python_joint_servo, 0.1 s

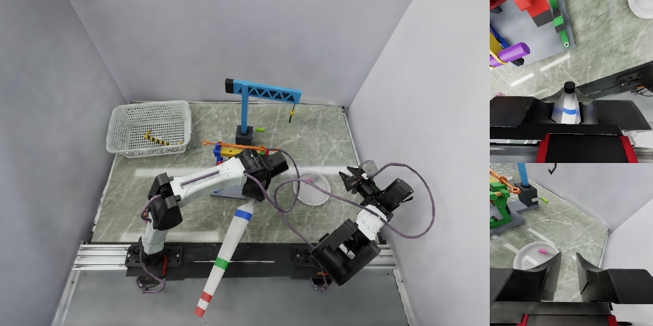R joints -52 62 27 5 -76 -45, 274 -396 174, 89 44 -12, 46 -84 28, 32. L joints -64 116 110 -74 -7 -39, 174 -55 150, 18 -11 -98, -42 -91 3, 22. Camera -150 -2 952, 50 -2 -86, 0 -100 2
right.servo_j([-0.908, 1.084, 0.473, 0.089, -1.333, -0.793])
right.gripper.move(0.032)
left.servo_j([-1.122, 2.019, 1.921, -1.293, -0.124, -0.675])
left.gripper.move(0.022)

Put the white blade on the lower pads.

left.servo_j([-1.055, 1.913, 1.762, -1.266, -0.171, -0.857])
left.gripper.move(0.000)
